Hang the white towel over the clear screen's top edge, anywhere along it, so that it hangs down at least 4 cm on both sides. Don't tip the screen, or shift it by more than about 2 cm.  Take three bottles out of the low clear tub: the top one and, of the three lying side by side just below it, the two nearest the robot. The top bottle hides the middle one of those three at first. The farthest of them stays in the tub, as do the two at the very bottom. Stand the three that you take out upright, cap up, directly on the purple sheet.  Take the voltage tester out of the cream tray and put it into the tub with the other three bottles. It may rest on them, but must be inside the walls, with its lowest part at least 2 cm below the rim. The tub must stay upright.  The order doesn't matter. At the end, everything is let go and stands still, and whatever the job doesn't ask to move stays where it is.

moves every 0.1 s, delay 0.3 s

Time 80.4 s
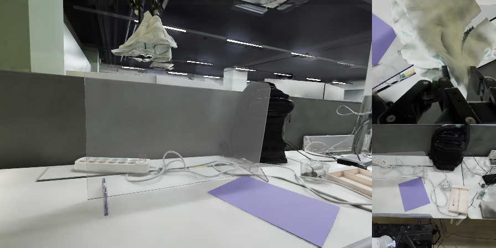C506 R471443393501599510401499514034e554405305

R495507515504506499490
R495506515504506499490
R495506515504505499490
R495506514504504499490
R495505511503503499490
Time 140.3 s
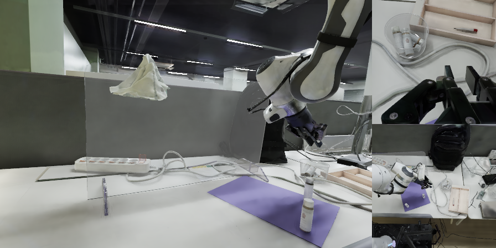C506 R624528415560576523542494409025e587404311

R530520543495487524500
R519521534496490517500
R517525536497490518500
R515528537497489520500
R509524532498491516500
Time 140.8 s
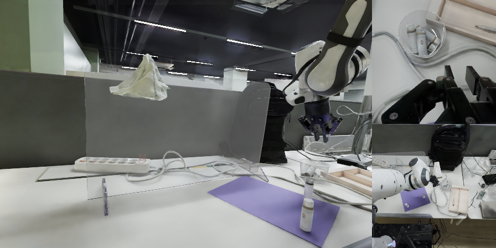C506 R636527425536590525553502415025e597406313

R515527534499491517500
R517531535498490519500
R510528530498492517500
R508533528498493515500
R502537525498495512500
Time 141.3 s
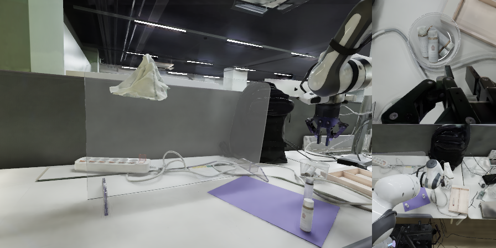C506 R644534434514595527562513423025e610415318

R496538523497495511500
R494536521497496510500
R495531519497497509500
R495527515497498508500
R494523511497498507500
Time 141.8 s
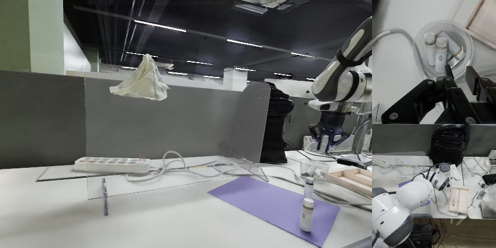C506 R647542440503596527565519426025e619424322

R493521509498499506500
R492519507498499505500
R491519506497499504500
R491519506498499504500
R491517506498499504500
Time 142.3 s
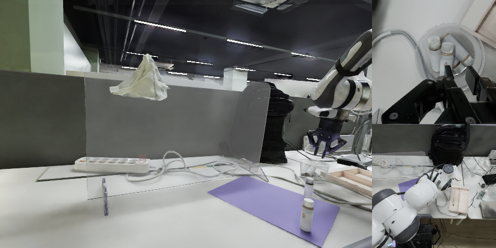C506 R648548444499596527565521427025e623431325

R491515505498499503500
R491513505498499503500
R492511505498499503500
R492510504498499503500
R492510504498499503500
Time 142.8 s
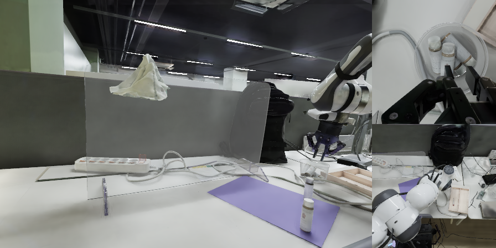C506 R648550444498596527565521427025e624433326

R492510503497499503500
R494507502498499502500
R497504502
hold
hold
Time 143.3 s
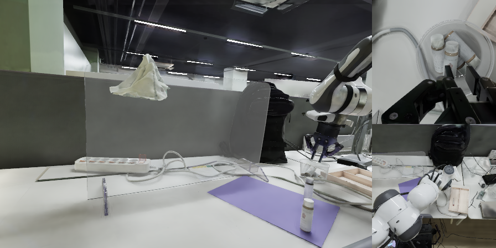C506 R646553445496597525565522427025e624435327

R501498498
R500498498
R500499498
R500499498
R500499498
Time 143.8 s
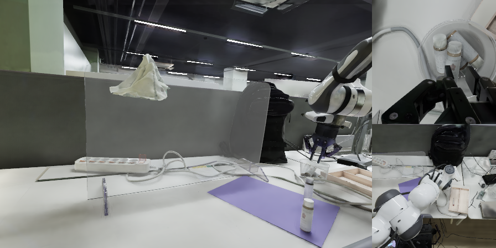C506 R646553446496597525565522427025e624436328

R500499498
R500499498
R500499498
R500499498
R500499498
R500499498
R500499498
R500499498
R500499498
R500499498
R499507500500501500500
R499513501500502500500
R499514502
R500517504
R501519507501503499500
R501519509501503499500
R502518511502503499500
R503517513502503499500
R504517514503503499500
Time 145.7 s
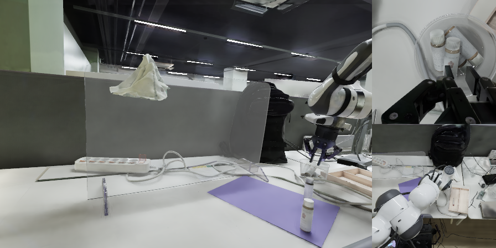C506 R644557444495597523565521427025e624437328

R505517515503503499500
R505515516503503499500
R506512516503503498500
R506510516503503498500
R505508515503503498500
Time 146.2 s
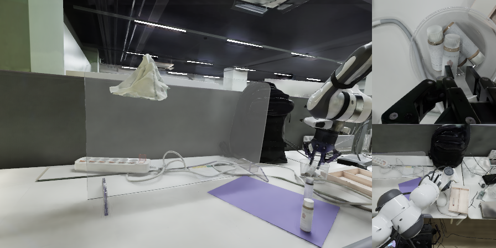C506 R644560443494597522565520427025e624439329

R505508515503503498500
R505508514503503498500
R504508512503503499500
R503506508
R503504505
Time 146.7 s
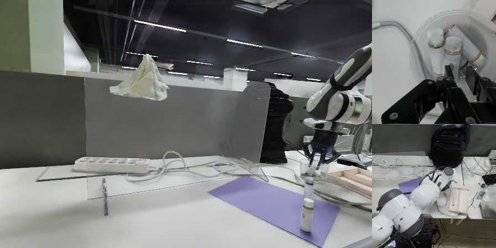C506 R645561446496597524564521426025e624441330

R503501502
R502498500
R501497499
R500498498
R499498498
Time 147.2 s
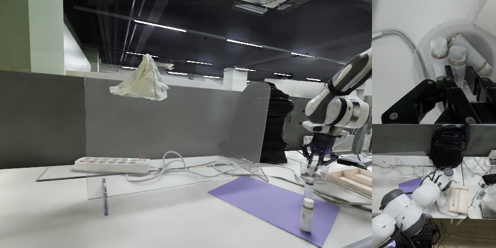C506 R646563448496597526563522426025e624443332

R499499497
R498499497
R498499497
R498499497
R498499497
R498499497
R498499497
R499499497
R499498498
R499498498
R500498498
R500498499
hold
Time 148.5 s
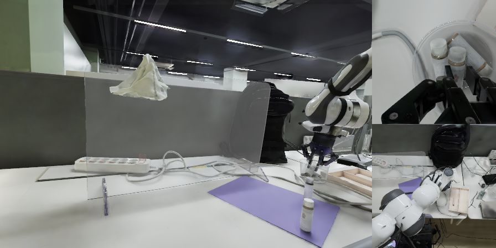C506 R645563448497597525563522426025e624443332

hold
hold
hold
hold
hold
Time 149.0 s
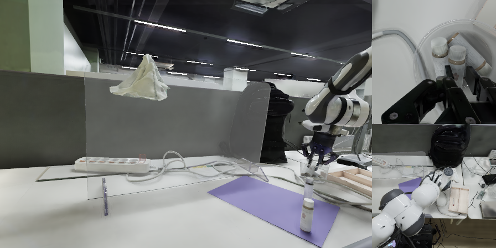C506 R646562447497597525563522426025e624442331

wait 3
R500503500
R500506500
R501509500
R501511501
R502510502
R502509503
R502508503
R502508503
R502508503500500500475
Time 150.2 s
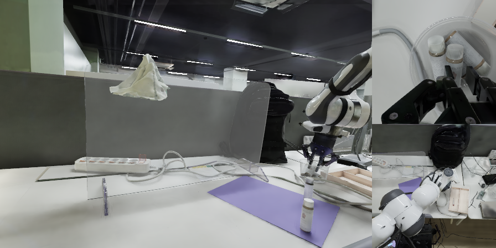C506 R645563447496597525563521425025e624443331

R502508503500500500475
R502507502500499500477
R502507502500499500482
R502507502500499500482
R502507501500499500483
R502507501
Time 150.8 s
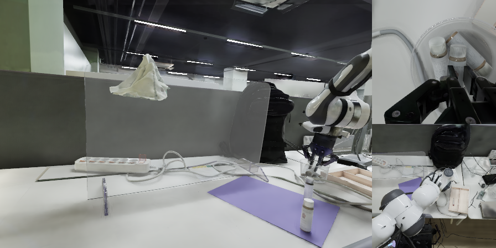C506 R645563447496597525563522425017e624443331

R502507501
R502507501
R502507501
R501499501
R501491500
R500480498
R498469497
R494451491
R488437484499499499492
R482429476
R477427469497499500500
R478438467496500501500
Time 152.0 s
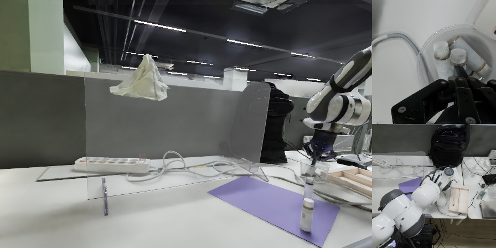C506 R646556449497596528563524426000e624438329

R479450467496501501500
R485468472496501501500
R488481478497501502500
R490489483497501502500
R492492487497501502500
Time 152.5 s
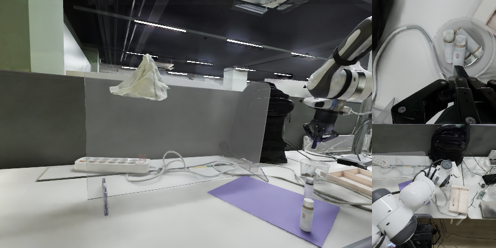C506 R641536443498596528565522427000e620425322

R492491489498501502500
R493490491498501502500
R494489492
R496491494
R498494496
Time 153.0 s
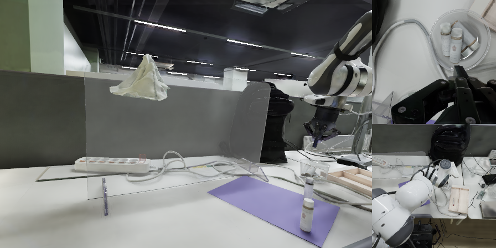C506 R640536441497597526564522426000e619422320

R499499498
hold
R501503501
R501502502
R501501503
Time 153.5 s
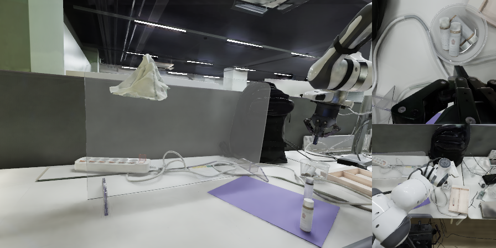C506 R639533439497597525563521426000e618420319

R501501504
R500501504
R500501504
R500501504
R500501504
R500501504
R501501504
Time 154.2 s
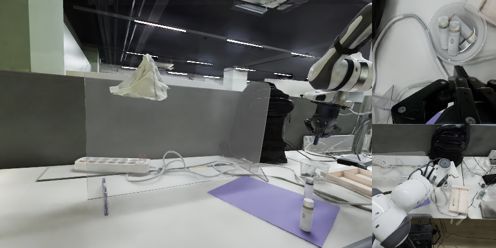C506 R639534439497597525564521426000e618420319

R501501504
R501501503
R501501503
R500500502
hold
hold
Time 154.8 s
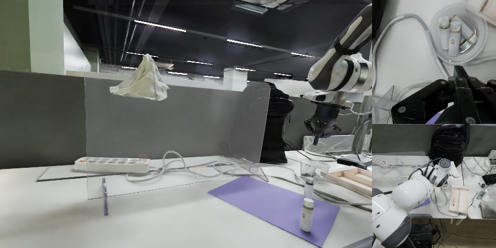C506 R639534439497597525564521426000e618420319

hold
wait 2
R504511503500500500525
R508521506501499499525
R512531509501499499522
R515536511501498498513
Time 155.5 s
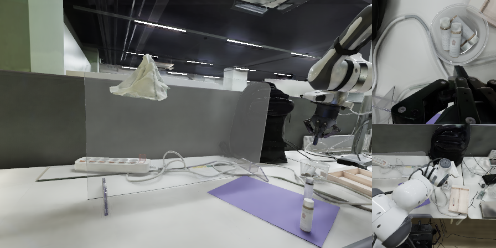C506 R639534440496597525564521426003e619422320

R515535511501498497500
R514529511501498496500
R513523510501498496500
R512517509501498496500
R511513507500498496500
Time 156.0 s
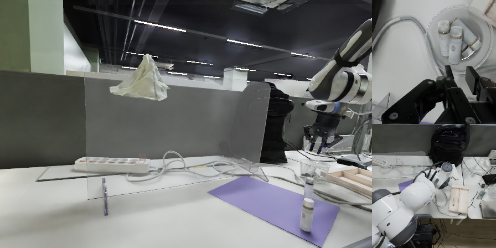C506 R642546442494596526564524427025e622428323

R511511506500499495500
R510511505500499495500
R509511505500499495500
R509511505500499496500
R509509504500499496500
